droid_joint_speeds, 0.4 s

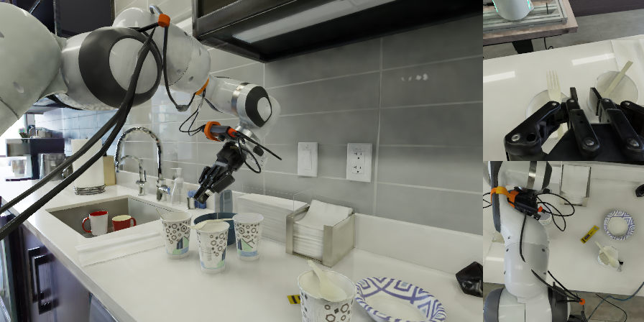R joints 3 41 4 -61 14 63 21, 551 127 181, -66 19 -73, 22 97 5, 24. Camera 106 -423 345, 74 67 -10, 67 -74 -1

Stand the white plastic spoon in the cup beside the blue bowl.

[0.02, -0.05, -0.02, -0.07, -0.13, 0.08, -0.15, 0.73]
